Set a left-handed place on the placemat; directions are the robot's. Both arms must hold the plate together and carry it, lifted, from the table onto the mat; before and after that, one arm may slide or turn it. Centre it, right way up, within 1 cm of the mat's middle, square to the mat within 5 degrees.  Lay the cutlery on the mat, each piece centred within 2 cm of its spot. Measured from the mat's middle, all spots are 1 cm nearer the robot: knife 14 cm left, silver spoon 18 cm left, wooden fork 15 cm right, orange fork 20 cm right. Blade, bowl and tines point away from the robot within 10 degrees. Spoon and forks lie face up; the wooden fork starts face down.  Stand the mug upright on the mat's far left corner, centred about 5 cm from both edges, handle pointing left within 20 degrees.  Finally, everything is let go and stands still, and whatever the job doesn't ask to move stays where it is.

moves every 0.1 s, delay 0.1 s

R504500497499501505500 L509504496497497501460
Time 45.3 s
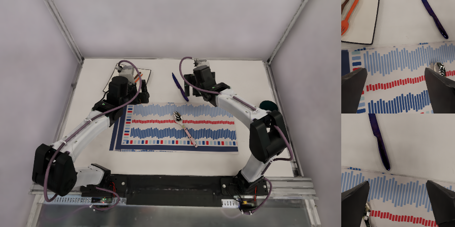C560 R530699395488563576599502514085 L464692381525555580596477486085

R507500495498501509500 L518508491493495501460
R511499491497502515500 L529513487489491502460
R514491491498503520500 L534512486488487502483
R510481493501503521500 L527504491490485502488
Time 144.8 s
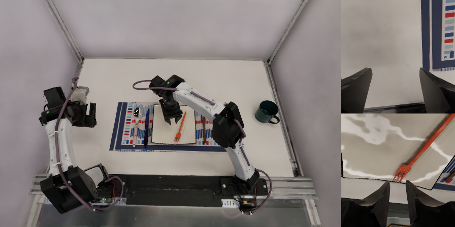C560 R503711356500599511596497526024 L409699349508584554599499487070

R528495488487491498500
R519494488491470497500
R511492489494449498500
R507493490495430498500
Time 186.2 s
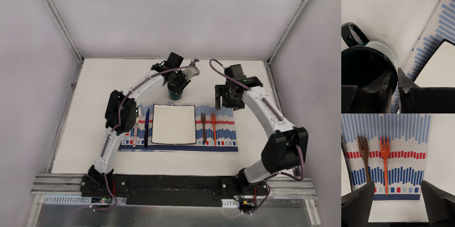C560 R562700368501592540600499500069 L513716401550583524544499410006

L484433501503485498496
L477442501504479498496
L468463498502473499496
L464467498503470499496
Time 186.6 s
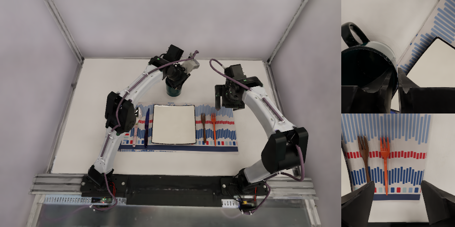C560 R562700368501592540600499500069 L511707400546584527554498416006

L464464503506468497496
L466458511511467495496
L467455517513467494496
L467455519514466494496
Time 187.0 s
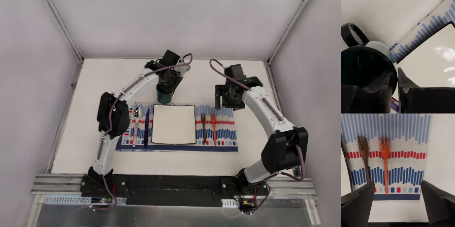C560 R562700368501592540600499500069 L501709395533589532574497433006

L466458519514466495496
L465462517513466496496
L463464515512466496496
L462464514512465497496
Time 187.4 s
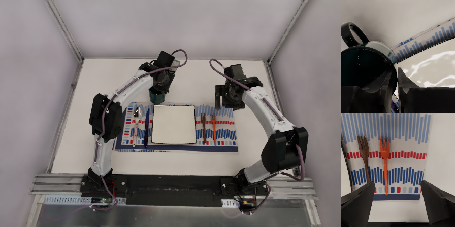C560 R562700368501592540600499500069 L493707396521588543590500456006

L461464513512465497496
L460464513512464497496
L459466511511465498496
L457467509510464499496
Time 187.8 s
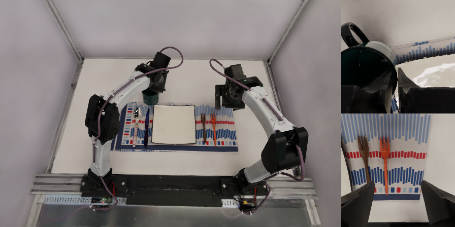C560 R562700368501592540600499500069 L485706396507587549599502483006

L455469506509464500496
L453471503508464501496
L452471501508465501496
L451471500508465501496
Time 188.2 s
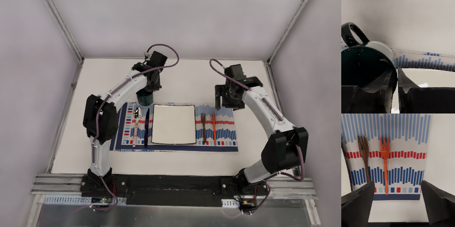C560 R562700368501592540600499500069 L476706398492586551599502513006

L450471499508465502496
L450471498507464502496
L450472497506464503496
L451471497507464503496
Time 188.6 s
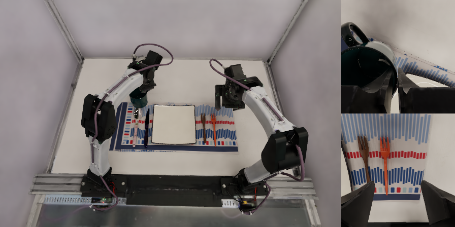C560 R562700368501592540600499500069 L467706397477586546591503541006

L452470499507465504496
L452474499506465505496
L451478498505465505496
L451484497503465506496
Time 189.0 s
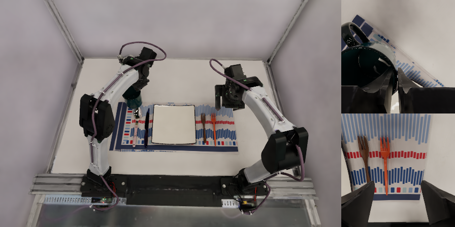C560 R562700368501592540600499500069 L458702397465585540575500566006

L450490494501465507496
L450492492500466507496
L459505492500473507496
L467514492501481507496
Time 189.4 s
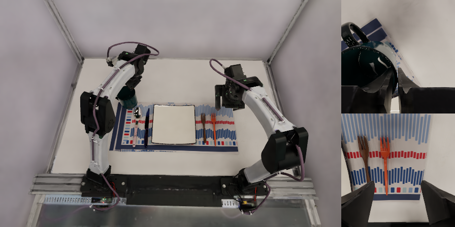C560 R562700368501592540600499500069 L449703397455585527552500585006

L476516493501488507496
L481518494500493507496
L484511499502495506496
L485504503503496506496
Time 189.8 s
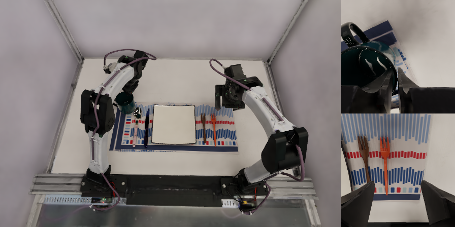C560 R562700368501592540600499500069 L445711395451585520543503590006

L485504502503497506496
L484503501502497507496
L484506499501497507496
L484503498501497507496
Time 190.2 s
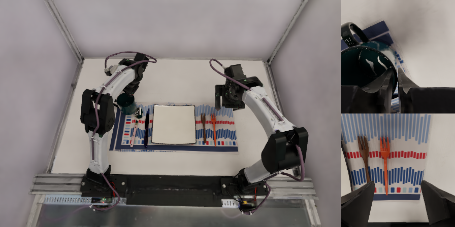C560 R562700368501592540600499500069 L445715396452585522542501591006

L484502499501497507496
L484502499501497507496
L484504498500497507496
L484506498500497507496
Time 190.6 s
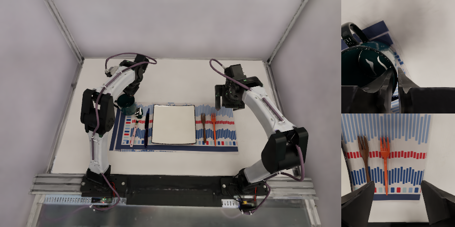C560 R562700368501592540600499500069 L446716396452585522542501591006

L483506498500497507496
L483505498500497507496
L483505498500497507496
L483505498500497507496
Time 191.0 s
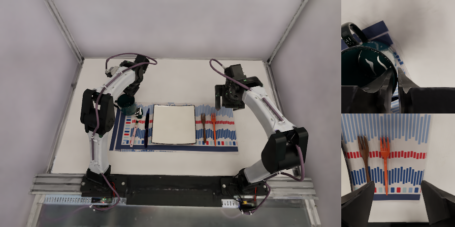C560 R562700368501592540600499500069 L446716396451584523542500591006

L483505499500497507496
L483505499500497506496
L483505499499497506496
L483505499499497506496
L483505499500497506496
L483505499500497506496
L483505499500497506496
L483505499499497506496
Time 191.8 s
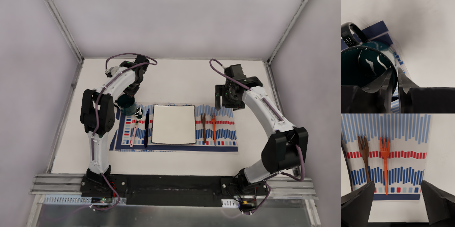C560 R562700368501592540600499500069 L446716396451584523543500590006

L483505499499497506496
L488499499499497506496
L492492500499497506496
L489489499499497506496
L486487499499497506496
L484487498500497506496
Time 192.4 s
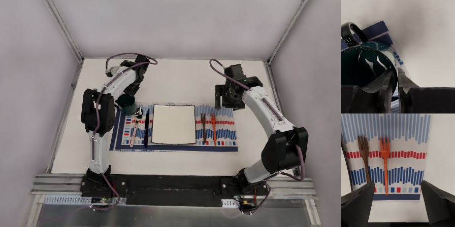C560 R562700368501592540600499500069 L446716396451584522542501591006

L482487497500498506496
L482487497500498506496
L482488497500497506496
L482488497500497506496
L482488497500497506496
L482488497500497506496
L482488497501497506496
L483488497500498506496
L484488498501498506496
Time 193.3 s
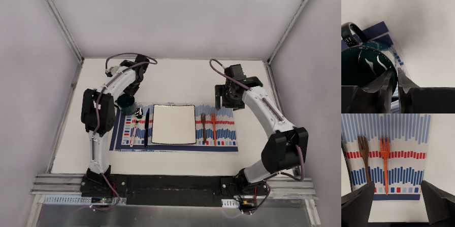C560 R562700368501592540600499500069 L444716396450584521541502591006

L491489497501499504496
L500491499
L504492500
L505492501
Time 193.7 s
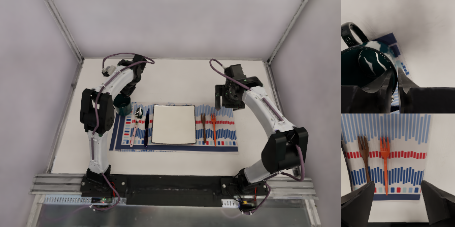C560 R562700368501592540600499500069 L440715395445581519539505592006

L505493501
L505494501
L504496501
L503500501
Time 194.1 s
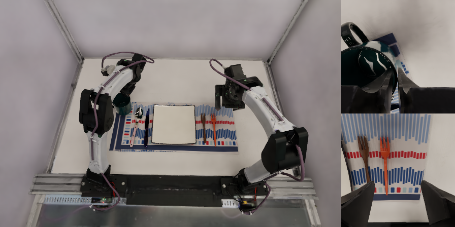C560 R562700368501592540600499500069 L440713395445581520539503592006

L502501501
L501502501
L501502501
L501502501
L501502501
L501502501
L501502501
L501502501
L501502501
L501501501
L501504501
L501507501
L501510501
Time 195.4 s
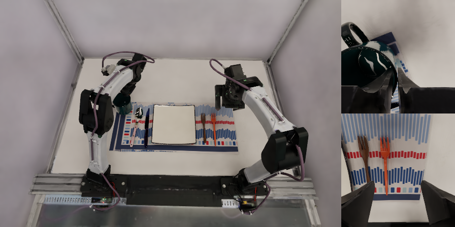C560 R562700368501592540600499500069 L440713395445581521539503592006

L501512500
L501516498
L500516497
L500516495497500500496
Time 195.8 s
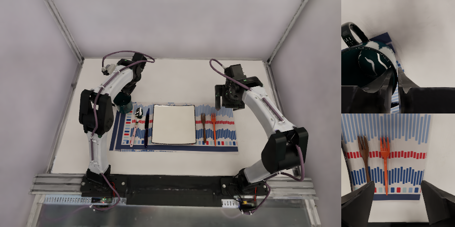C560 R562700368501592540600499500069 L441713397446581523539500592006

L499514494496500501496
L499514494496500501496
L499514494496500501496
L499514494496500501496
L499513494496500501496
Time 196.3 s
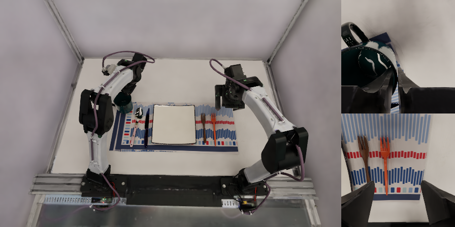C560 R562700368501592540600499500069 L441713397446581523539500592006

L500511495497500500496
L500508497
L501507499
L501504500
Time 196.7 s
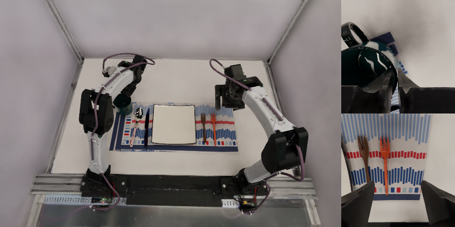C560 R562700368501592540600499500069 L441716395446581522539502592006

L501503500
hold
hold
L501501500499500500522
L501501500499500500522
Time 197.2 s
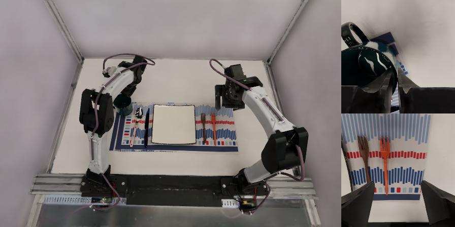C560 R562700368501592540600499500069 L441716395445581521539502592006

L501501500499500500519
hold
hold
hold
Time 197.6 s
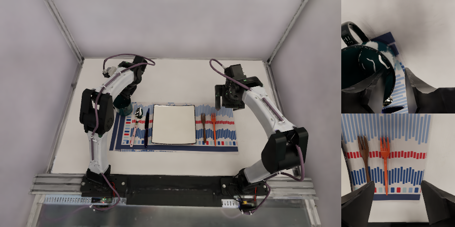C560 R562700368501592540600499500069 L441717395445581521539503592027

hold
L501486500
L501474500
L500462499
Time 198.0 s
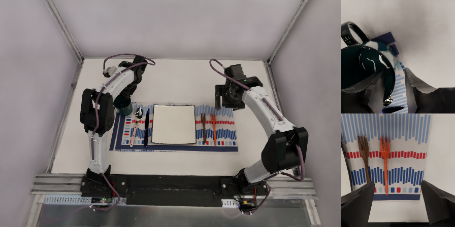C560 R562700368501592540600499500069 L441715396445581521539503592027

L499457496
L499455490498503500500
L499455485496506500500
L501468477494513499500
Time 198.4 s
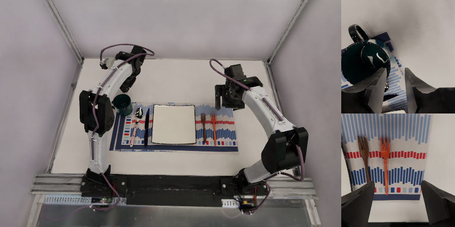C560 R562700368501592540600499500069 L442703398446581523540500592027

L505477471493520498500
L508484467493525497500
L510487468495528496500
L512489475497529495500
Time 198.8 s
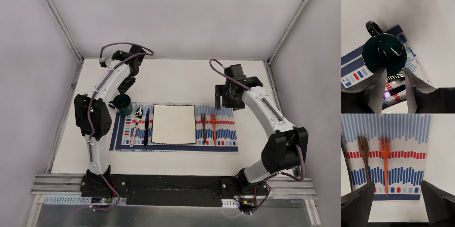C560 R562700368501592540600499500069 L442698389450583524554509583027

L513493479498529494500
L514495481498529494500
L515496481498529493500
L516495480499530493500
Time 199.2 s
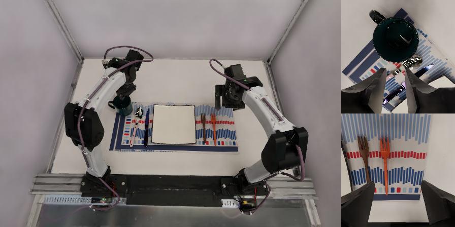C560 R562700368501592540600499500069 L445697381461587530574511566027

L516494480499530493500
L516495479499530493500
L516495479499530493500
L515497479498530493500
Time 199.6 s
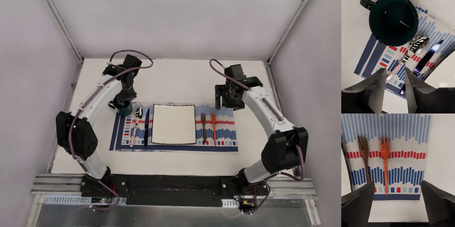C560 R562700368501592540600499500069 L448696373473590534589510544027

L515497478498530493500
L516499478498530493500
L516502477498530493500
L516515479498529493500
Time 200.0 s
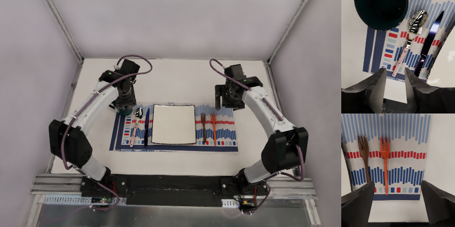C560 R562700368501592540600499500069 L451696366486593533598508518027

L515528482499527493500
L513528488500521494500
L513531496502515494500
L513527504505511493500
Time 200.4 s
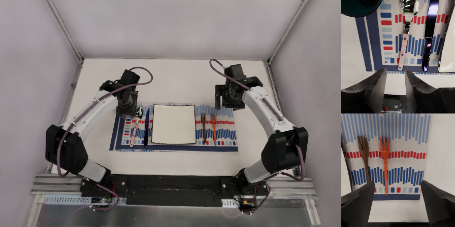C560 R562700368501592540600499500069 L453705358496596528600506496027

L511528506506508493500
L510525506506506494500
L510515508507505494500
L510512509507503494500
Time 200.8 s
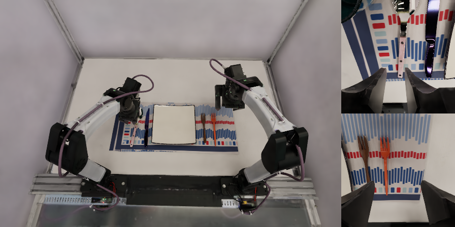C560 R562700368501592540600499500069 L453714356499596527599504489027

L509511508506503495500
L507511506505502495500
L507511505504502496500
L506511505504502496500
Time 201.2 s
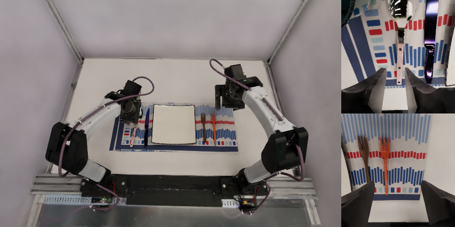C560 R562700368501592540600499500069 L454718357500596530599503488027

L506511505503502496500
L506512504503502496500
L506512503502502496500
L505510503502501497500
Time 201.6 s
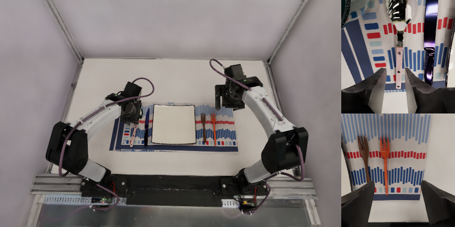C560 R562700368501592540600499500069 L455720358501595531599503488027

L505507503502501497500
L504505503502501497500
L504504502502501497500
L504505501502501497500
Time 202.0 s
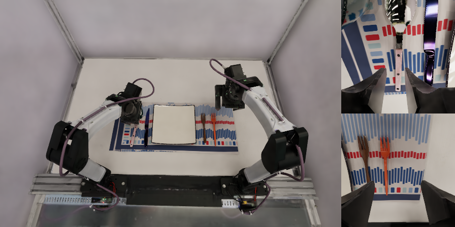C560 R562700368501592540600499500069 L455721358502595531599502488027

L504505501502501497500
L503503501501501497500
L503500502
L503498503
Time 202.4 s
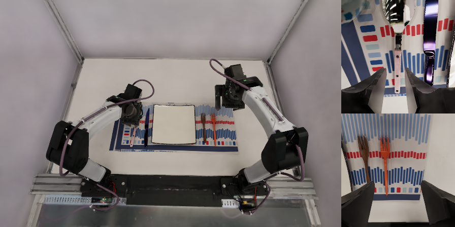C560 R562700368501592540600499500069 L455723358503595531599501487027

L502498501
hold
hold
hold
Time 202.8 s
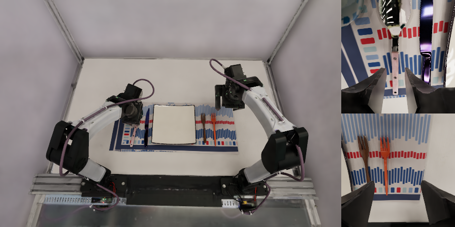C560 R562700368501592540600499500069 L456722359505595532599500487027

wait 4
L499508499
L499515499
L499520500
L500518503
L502516506
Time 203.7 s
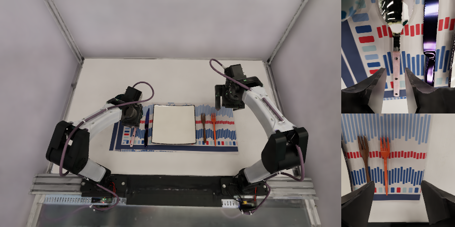C560 R562700368501592540600499500069 L455726357504595531599500486027

L502515506
L501516505
L501516504
L501516503
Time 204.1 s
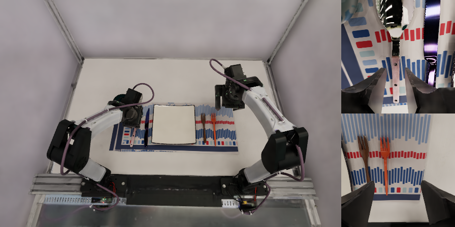C560 R562700368501592540600499500069 L456729357505594533599499486027

L501516503
L500513503
L500510503
L500507503
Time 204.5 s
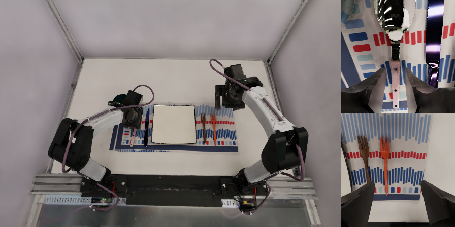C560 R562700368501592540600499500069 L456731358505594533599499486027

L500507502
L500507501
L499507501
L499506501
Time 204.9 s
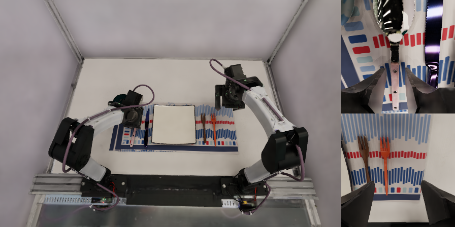C560 R562700368501592540600499500069 L456732358505594533599499486027

L499504500
L500502501
L500502501
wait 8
L500502501500500501474
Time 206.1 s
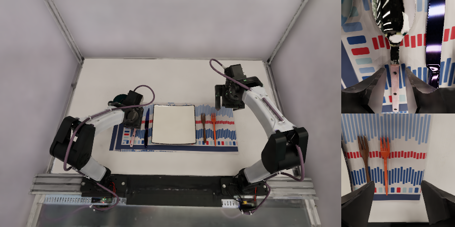C560 R562700368501592540600499500069 L456733358505595532599500486027

L500501501500500501474
L498502500500500501484
L498501499500500501490
L498501499500500501490
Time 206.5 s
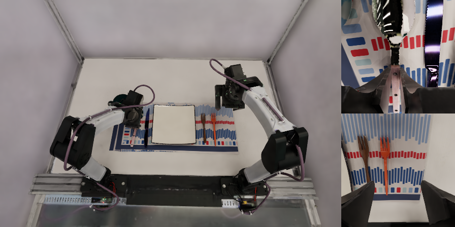C560 R562700368501592540600499500069 L456733358505594533599499486011

L498501499500500501490
L499493499500499501490
L499484499500498501490
L502485500500494501490
L504486502500490501490
L506487504501489501490
L507489505501488501490
L506491505501488501490
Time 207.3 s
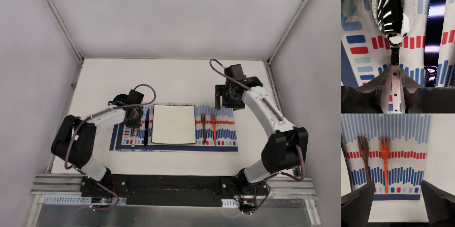C560 R562700368501592540600499500069 L457732358503595531600500492011

L504491505502491500490
L503491504502493500490
L502490503502495500490
L501490504502496501490
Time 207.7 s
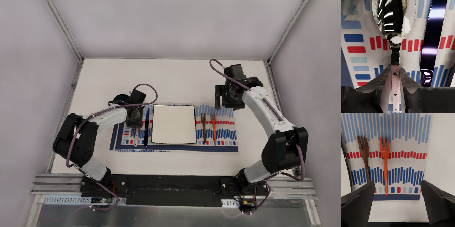C560 R562700368501592540600499500069 L458732359501595531600500498011

L501490504502497501490
L501490504502498501490
L501490503
L501492502
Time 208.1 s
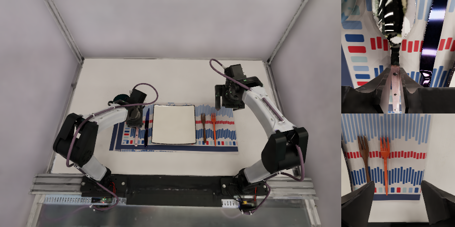C560 R562700368501592540600499500069 L458732359500595532600500500011

L500494500
L499496500
L500496500
L501496501
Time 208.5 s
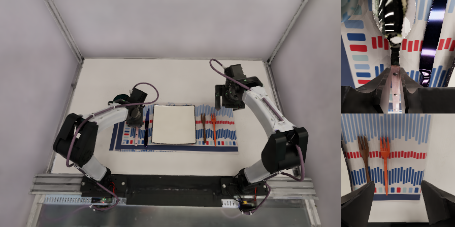C560 R562700368501592540600499500069 L458731359498595531600502501011

L501496502
L501496502
L501497502
hold
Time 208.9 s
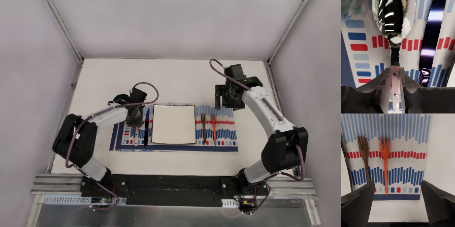C560 R562700368501592540600499500069 L458730359499595532600501501011

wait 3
L500504500
L500506500
L501507500
L501508500
L501508500500500500515
L500508500500500500515
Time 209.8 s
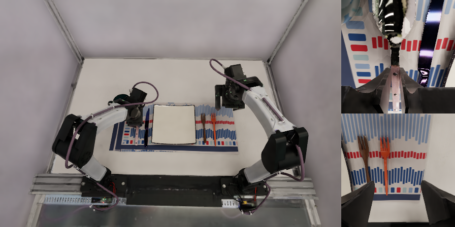C560 R562700368501592540600499500069 L458730360499594533600501501011

L499509499499500500514
L499509498
L499509497
L499509497
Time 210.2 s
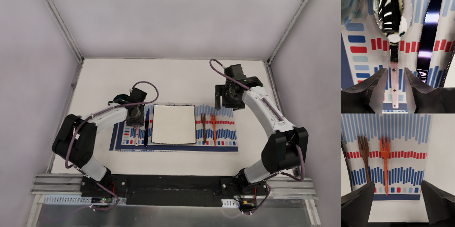C560 R562700368501592540600499500069 L459730361500594534600500501025

L498509496
L497496495
L498481495
L498463495
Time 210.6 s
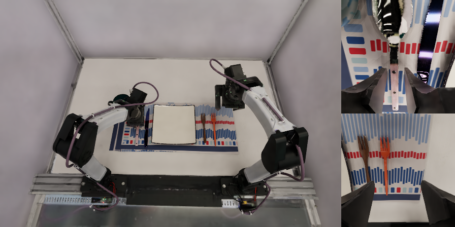C560 R562700368501592540600499500069 L458731360499594533600501501025

L498447497
L480439496503500499540
L460442489503500499540
L446458483501501500533
